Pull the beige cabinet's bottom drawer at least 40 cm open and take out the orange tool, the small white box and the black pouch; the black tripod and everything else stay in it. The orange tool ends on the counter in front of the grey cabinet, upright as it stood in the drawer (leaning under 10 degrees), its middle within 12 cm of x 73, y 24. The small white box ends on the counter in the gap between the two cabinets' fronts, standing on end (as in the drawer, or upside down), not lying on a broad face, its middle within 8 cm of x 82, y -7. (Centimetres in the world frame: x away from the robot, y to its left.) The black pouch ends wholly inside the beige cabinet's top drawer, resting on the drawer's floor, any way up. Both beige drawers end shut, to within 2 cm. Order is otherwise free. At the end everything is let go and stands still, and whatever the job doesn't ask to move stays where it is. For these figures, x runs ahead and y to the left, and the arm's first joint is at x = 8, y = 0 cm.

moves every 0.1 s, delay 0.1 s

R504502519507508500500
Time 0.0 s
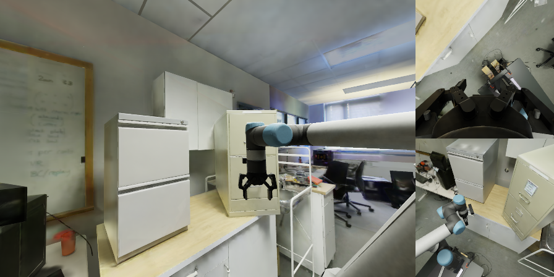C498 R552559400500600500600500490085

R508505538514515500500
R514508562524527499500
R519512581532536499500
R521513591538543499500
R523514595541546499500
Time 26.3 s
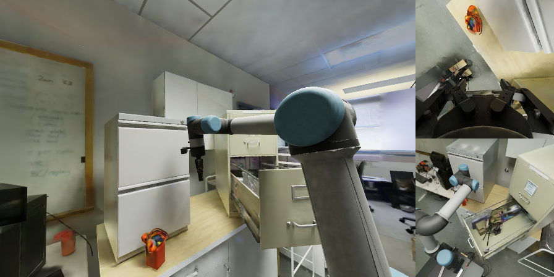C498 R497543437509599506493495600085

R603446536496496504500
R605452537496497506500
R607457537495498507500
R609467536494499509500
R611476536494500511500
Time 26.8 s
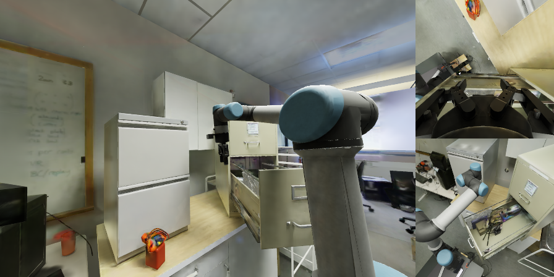C498 R528528448505600502489499599085

R612489535493501514500
R612500534492501516500
R612513532491502518500
R611523531491502519500
R610531530490503520500
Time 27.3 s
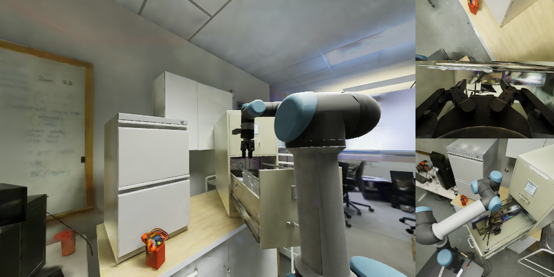C498 R561525458491599494489505599085

R609537530490504521500
R603546526489504520500
R597554524490503520500
R573565515491502517500
R552573507493501514500
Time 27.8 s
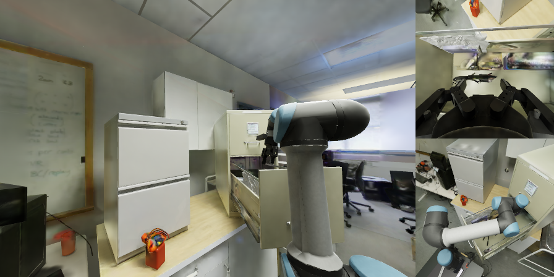C498 R593537467471594485490513599085

R528576498494500510500
R510576492496499507500
R502558492497499504500
R499540494498499503500
R499524496
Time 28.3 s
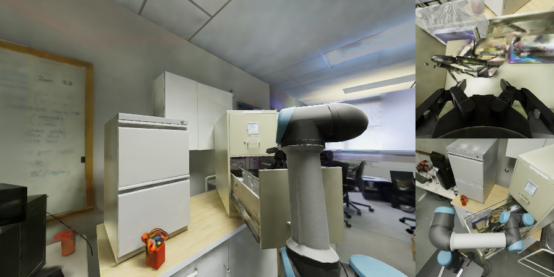C498 R602557467462590480489517598085

R499512498
R500507499
R500504499
R500503500
R500502500
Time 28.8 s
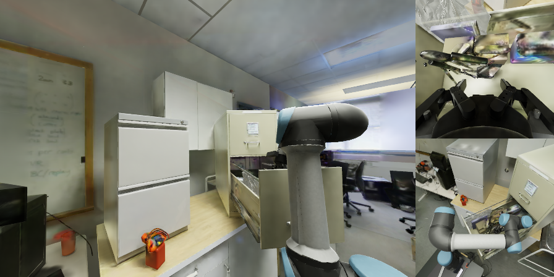C498 R601561466461590479488518598085

hold
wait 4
R496513497
R492526495500498500500
R488538492
R486544491500497500500
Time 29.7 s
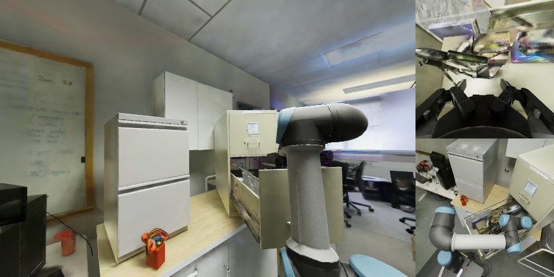C498 R601564466460589479488518598085

R485546490
R485546489
R486540490
R488535491
R489530492
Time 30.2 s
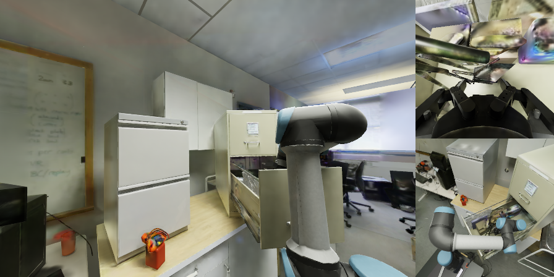C498 R597578463461589477486518597085

R490527493
R492519495
R494512496
R496506498
R497502499
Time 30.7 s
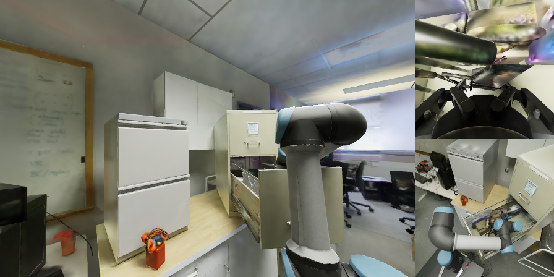C498 R595586461461589477486518597085

R498500499
hold
hold
hold
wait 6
R500501500500500500460
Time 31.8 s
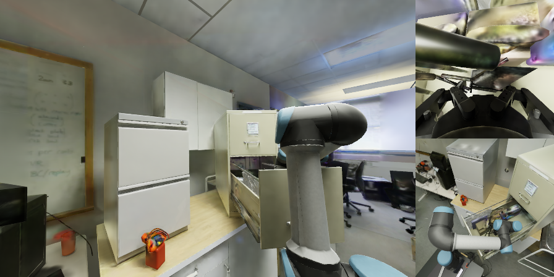C498 R594586461461589478486518597085

R500501500500500500460
R500501500500500500460
hold
R500501500500500500460
R500501500500500500460
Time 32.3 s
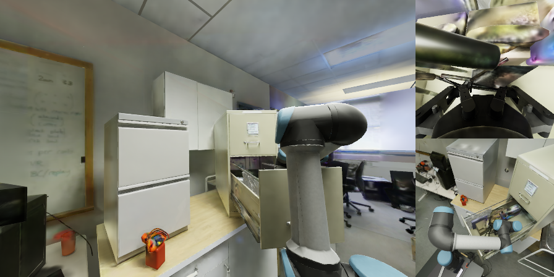C498 R594586461461589478486518597056

R500501500500500500460
R500501500500500500460
R506488510501499497490
R512476520503498494490
R518463530504497490490
R522454538505497488490
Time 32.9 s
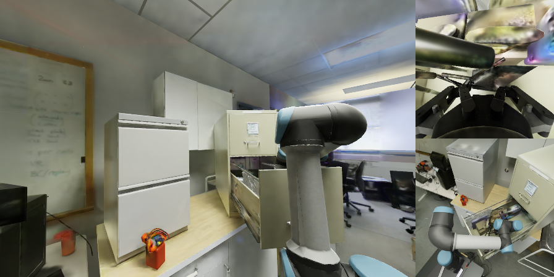C498 R595584463463590478485517597056

R524445538505497489490
R524437537504497491490
R523421530501498496490
R522406524498499501490
R515393513500496502490
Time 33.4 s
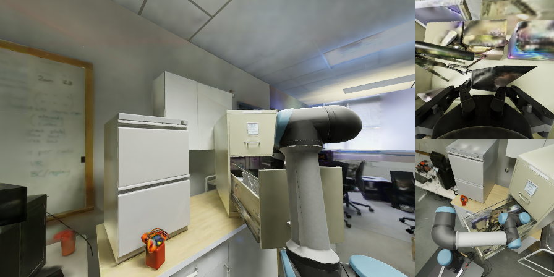C498 R602567473472594481484515598055

R509385504502493503490
R494385489510483500490
R481387476517474496490
R461400467522462494490
R445411460525453492490
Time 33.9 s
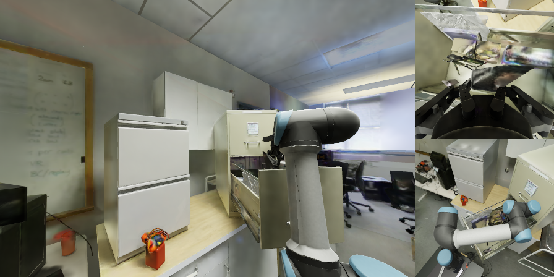C498 R602534473473595483472509596055

R428431460523445492490
R416447462520441492490
R408464466515438492490
R402477470511436492490
R399489472508435492490
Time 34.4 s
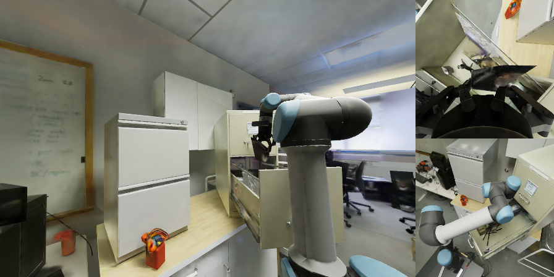C498 R581515463487599494426494567055

R398497474506434492490
R397505474505434491490
R397511474504434491490
R398520474504434489490
R398528474503435489490
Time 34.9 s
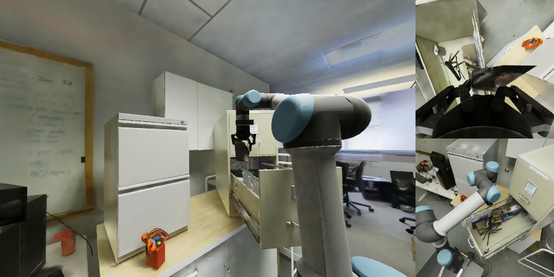C498 R550514455500600496400500504055

R401538474503435487490
R403545474503435486490
R405551474502435485490
R407556474502435485490
R408563476502436484490
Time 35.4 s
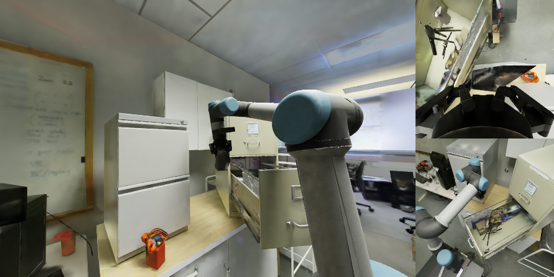C498 R520525447513599503420513441054

R409569477502436484490
R413578481501437483490
R416585484501439483490
R424594490500443483490
R430601495500446483490
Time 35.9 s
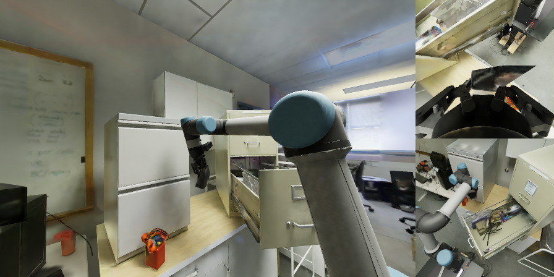C498 R494546441523596517476523406054

R439607500499451483490
R446612504499454482490
R455612506499460484490
R462612506499465486490
R472607505499474489490
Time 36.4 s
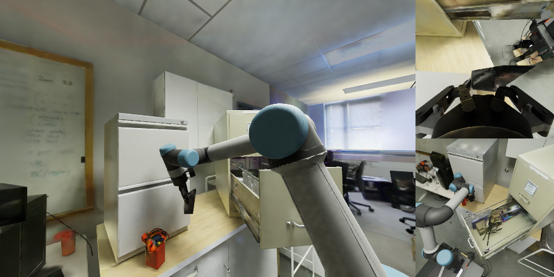C498 R475577441527592530529522407054

R480602504499481492490
R488596502500488495490
R493593501500493497490
R497577500500497498490
R499564500
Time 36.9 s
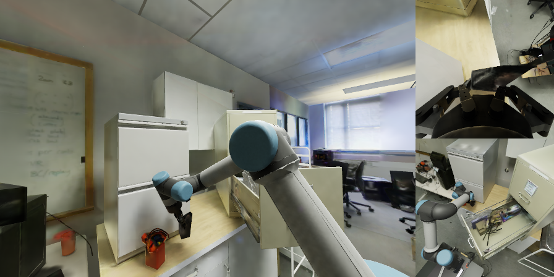C498 R469607442527590534548518414054

R500548500
R500537500
R500525500
R500516500
R500510500
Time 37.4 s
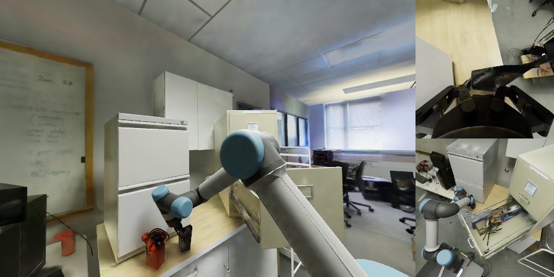C498 R469621442528590534548518414054

R500506500
R500504500
R501502500
hold
hold
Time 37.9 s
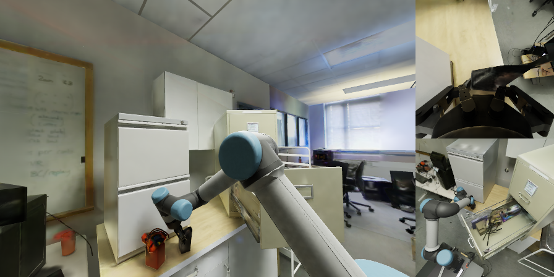C498 R469623443528590535549518414054

hold
R501500499500500500531
R501500499500500500531
R500499499500500500531
R500499499500500499531
R495481493500500499525
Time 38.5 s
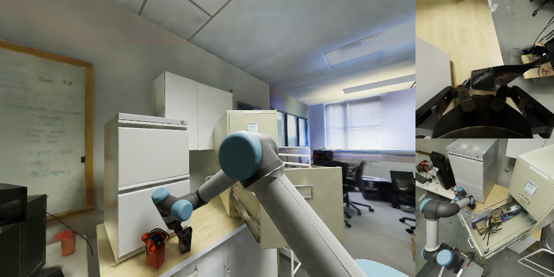C498 R469623442528590535549518414068

R490464486500500499509
R487444481499501500500
R487427478499502502500
R497410480498506504500
R507397482496511506500
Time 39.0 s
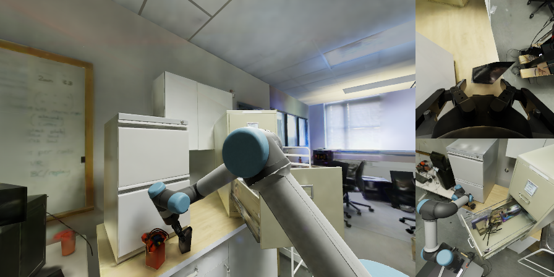C498 R467614438529590534548517414085

R519388486495515508500
R528382489494518510500
R537380492493521511500
R543380493493523512500
R553383494493526512500
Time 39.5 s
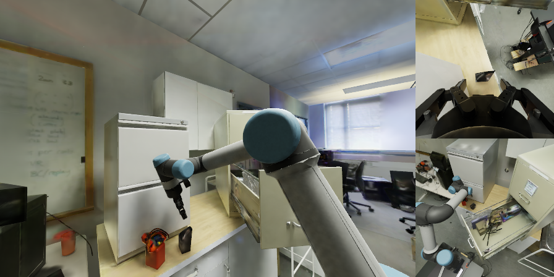C498 R472583434526593524533515407085

R560386494494529512500
R571393495495532513500
R579399495496536513500
R588409496497539513500
R595417497498542513500
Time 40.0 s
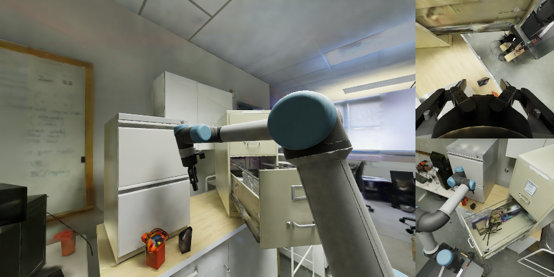C498 R490551433520597511502511401085

R602426498498545513500
R607433498499547512500
R611442498498546509500
R614449498497546507500
R617457497493542501460
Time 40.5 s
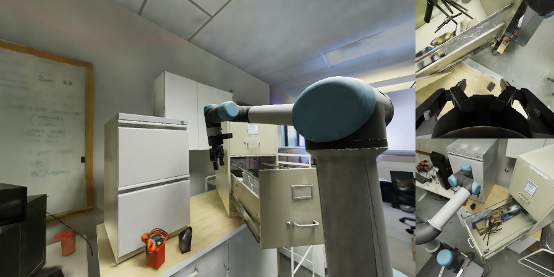C498 R520530433511599502456507410085

R619464497489539496460
R621472496484533490460
R622478496479529485490
R624486495474523479470
R625492495469519475486
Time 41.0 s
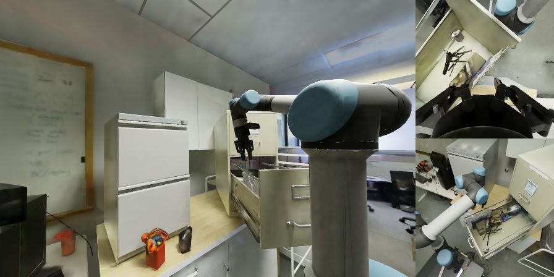C498 R556522434515598484426500433049

R625499495466515472495
R624504495464513471495
R614516492468511476500
R605527489473510480500
R586544484482508488500
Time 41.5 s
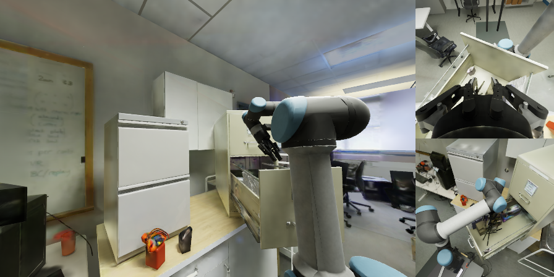C498 R592523432534579450416502446040

R571559480490506494500
R554565479495504497500
R542566480498503499500
R531563482499502498500
R525560484498502497500
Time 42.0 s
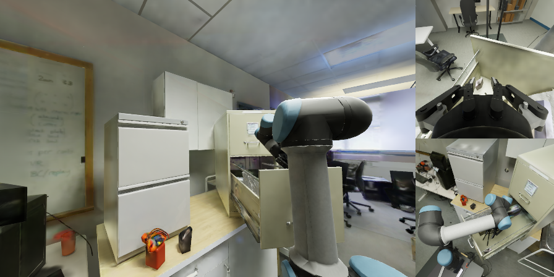C498 R613540428537570438413502451040

R520557486498501496500
R518556487497501495500
R517555488497501495500
R516554489497501494500
R512540491497501496500
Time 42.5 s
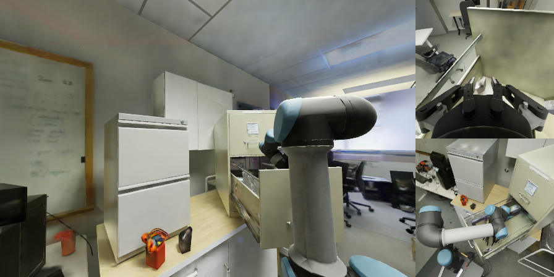C498 R619557425538567437413504452040

R508527493498501497500
R505514496
R503506497
R502502498
R502500499
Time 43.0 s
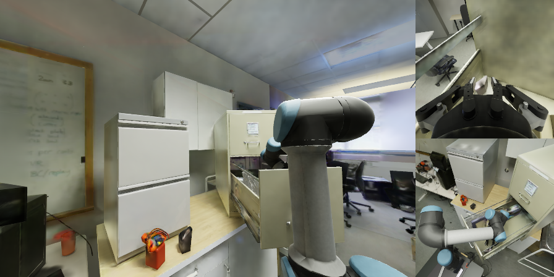C498 R621567423540564435413506452040

hold
hold
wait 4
R499500501500500500505
R499501501500499500505
R499502502501499500505
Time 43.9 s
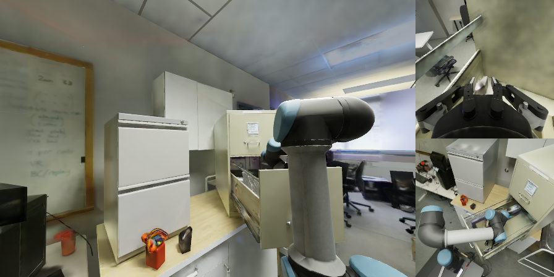C498 R622567422540564434412506452040

R499502503501499501505
R499503503
R499504503
R499504503
R499505502
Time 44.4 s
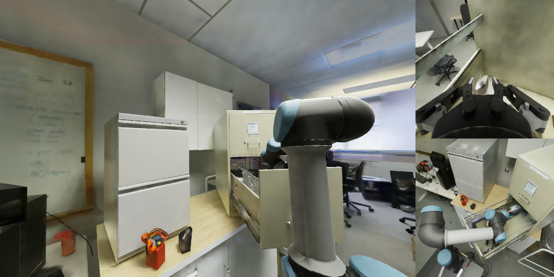C498 R622567423540565435413506452045

R499505502
R498505502500499501500
R498505503
R498505503
R498506503
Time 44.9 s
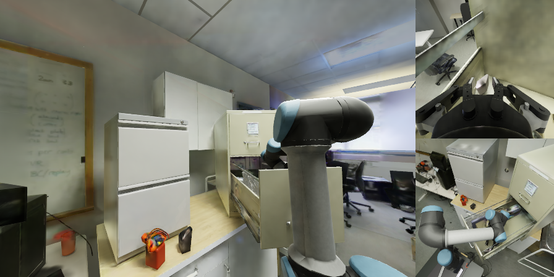C498 R622568424540565436413506452045

R498506502500499501500
R498506502
R498505502
R498505502500499502500
R498506502
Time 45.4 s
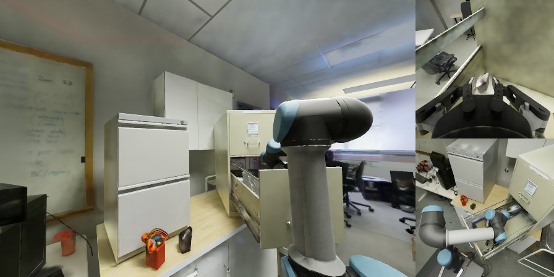C498 R622569425540565436413506451045

R498506502
R498506502
R499506502
R499506502500499501500
R499506502
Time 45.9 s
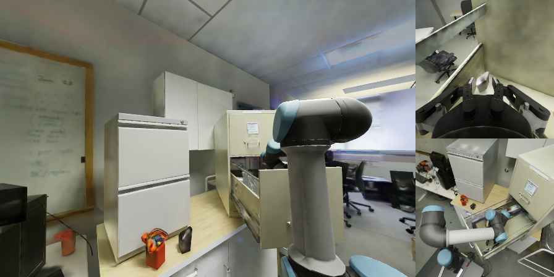C498 R622570425540566436413505451045

R499506502
R499506502
R498506502500499501500
R498506502
R498506501
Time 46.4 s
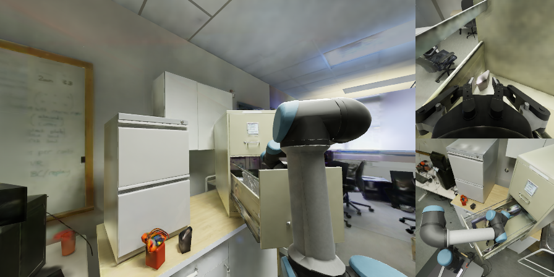C498 R622571426540566437414505450045

R498506501499499502500
R498506501
R498506502
R499507502
R499506502500499501500
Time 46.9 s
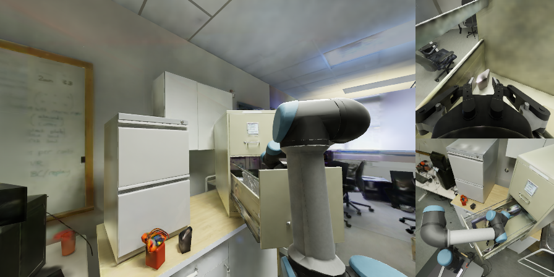C498 R622572427540567437414503449045

R499506502
R499506502
R499506501
R499506500
R499506500
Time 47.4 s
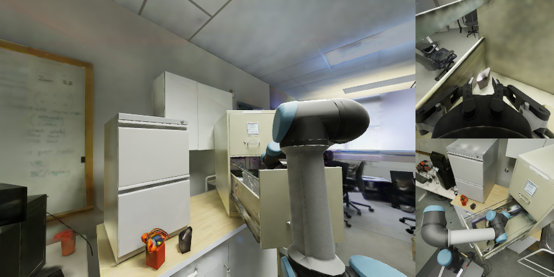C498 R622573427540567437414503449045

R499506499
R500506499
R500506499500499501500
R500506499
R500506498
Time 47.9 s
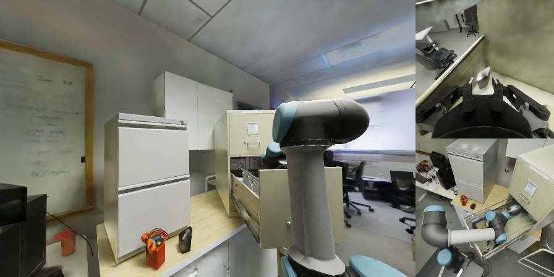C498 R622574427540567438414503449045

R501506498
R501505498
R501504498
R501504498
R501504498
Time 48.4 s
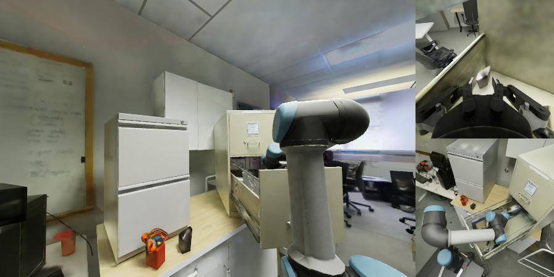C498 R622576427540567438415503448045

R501504498
R501504498
R501504497
R501504497
R501504497
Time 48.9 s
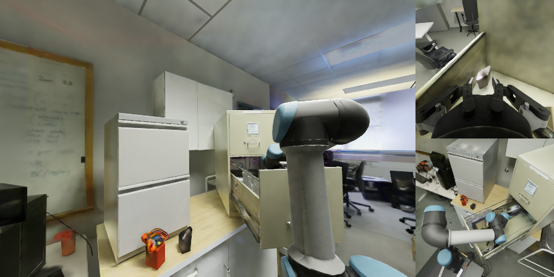C498 R622577427540567438415503448045

R501504497
R501504497
R501504497501501499500
R501504497
R500504497501502499500
